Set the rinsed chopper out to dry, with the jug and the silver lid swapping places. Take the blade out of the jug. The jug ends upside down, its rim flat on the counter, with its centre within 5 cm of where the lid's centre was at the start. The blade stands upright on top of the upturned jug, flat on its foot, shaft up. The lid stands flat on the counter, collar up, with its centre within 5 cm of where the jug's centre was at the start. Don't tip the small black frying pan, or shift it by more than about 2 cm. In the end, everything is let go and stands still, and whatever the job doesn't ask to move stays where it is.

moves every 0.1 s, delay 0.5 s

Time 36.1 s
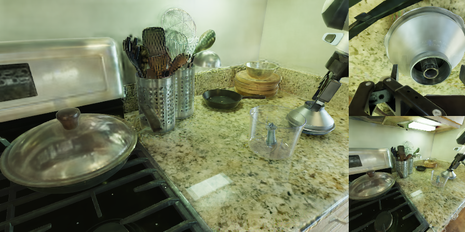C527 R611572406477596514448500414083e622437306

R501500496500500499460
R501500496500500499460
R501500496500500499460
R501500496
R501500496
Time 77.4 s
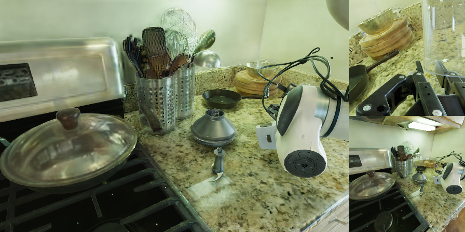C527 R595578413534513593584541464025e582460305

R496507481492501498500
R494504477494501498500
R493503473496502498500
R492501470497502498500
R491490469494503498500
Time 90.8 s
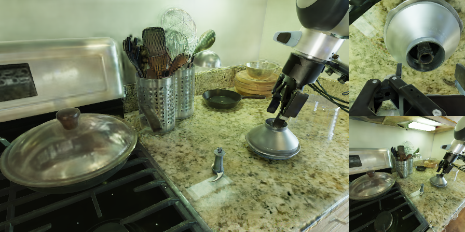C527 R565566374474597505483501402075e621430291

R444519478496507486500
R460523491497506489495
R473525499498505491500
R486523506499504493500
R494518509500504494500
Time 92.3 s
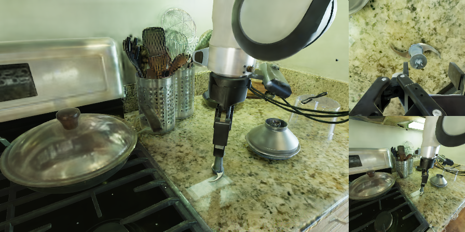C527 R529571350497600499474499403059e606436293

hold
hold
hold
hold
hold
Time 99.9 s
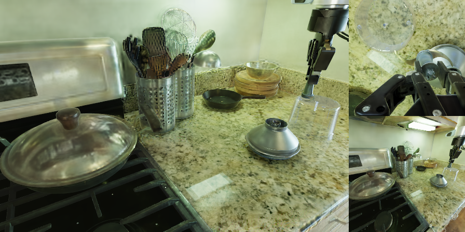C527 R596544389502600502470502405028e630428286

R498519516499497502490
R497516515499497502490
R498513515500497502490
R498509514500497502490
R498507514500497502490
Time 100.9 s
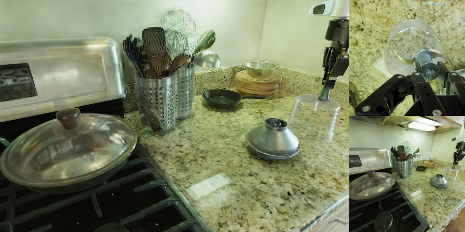C527 R612551398502600500470500405028e629430294

R498503509
R498502505
R498501501
hold
R499498498
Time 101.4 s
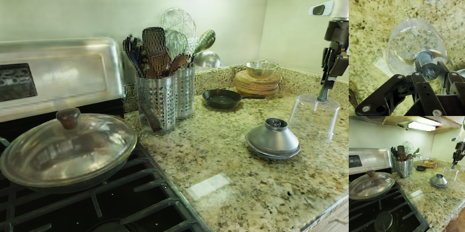C527 R612552399501600500472500404028e629430295

R500498498
R501498498
R501498498
R501498498
R500498498
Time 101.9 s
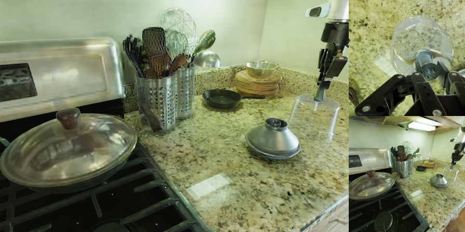C527 R611553402500600500473500404028e628432297

R500498497
R500498497
R500498497
R500499497
R500499497
R500500497
R500501497
R500501497
R500501497
R500500498
R500500498
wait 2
R500500500500501499532
R500500500500501499532
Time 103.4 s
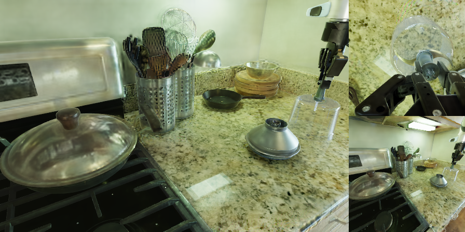C527 R611553401500600500473500404028e628431297

R500500501500501499532
R500500501500500499524
R500500501500500499514
hold
hold
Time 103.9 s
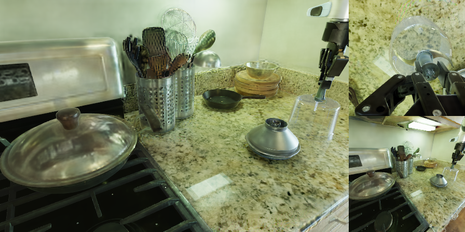C527 R611553401500600500473500404032e629431296

hold
hold
hold
hold
hold
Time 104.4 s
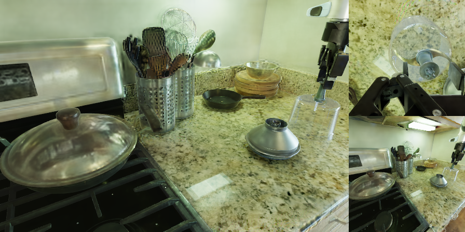C527 R611553401500600500472500404060e628431296

hold
R500497501
R500495501
R500485501
R500476501
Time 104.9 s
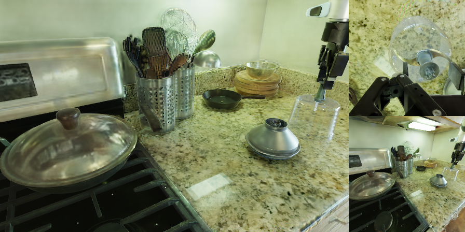C527 R611553401501600500472500404060e628431296

R500463501
R500454501
R500453501
R500456500
R500468500
R500479501
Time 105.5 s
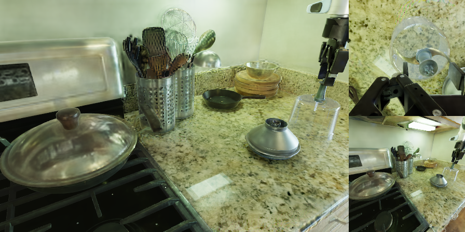C527 R611549401501600499472500404060e629431295

R500490501
R499497502
hold
R499501502
R499501502
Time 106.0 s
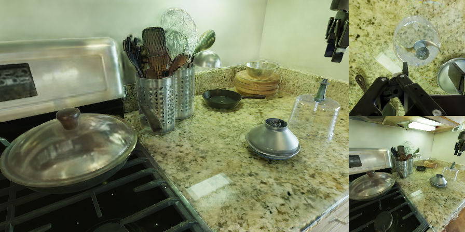C527 R611533401501600500472500404060e632428289

R499501502
R499501502
R499501502
R500501502
R500501502
R500501502
R500501502
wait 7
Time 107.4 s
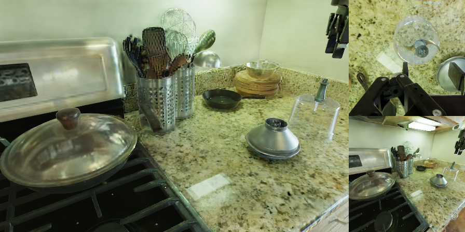C527 R611531401501600500472500404060e632428288

hold
hold
hold
hold
hold
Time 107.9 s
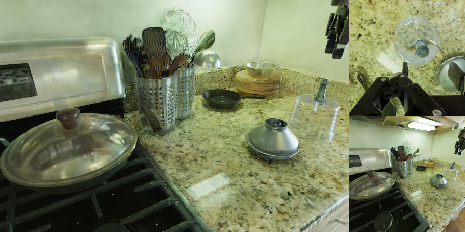C527 R611532401501600500472500404060e632428289

hold
hold
hold
hold
hold
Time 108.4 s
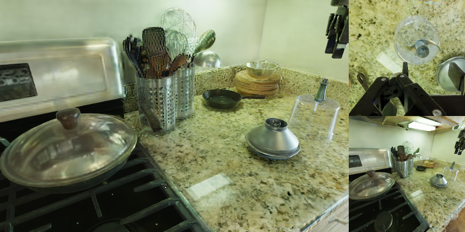C527 R611532401501600500472500404060e632428289

done
